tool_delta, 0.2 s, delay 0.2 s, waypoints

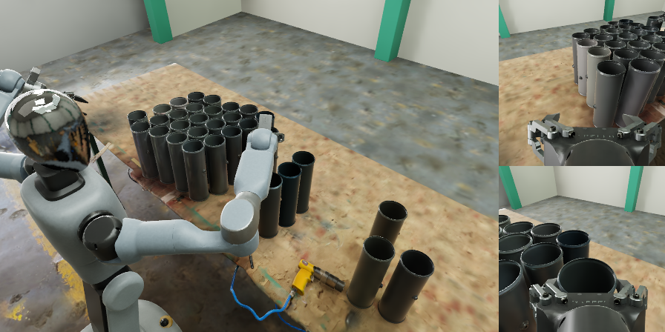R 76 805 1151, 12 50 86, 99 0 -14, 87. L -720 777 1319, 79 56 24, 28 1 -96, 103. Camera 1080, 0 64 76, 100 0 0

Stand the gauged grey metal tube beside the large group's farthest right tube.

R529523540495502503459
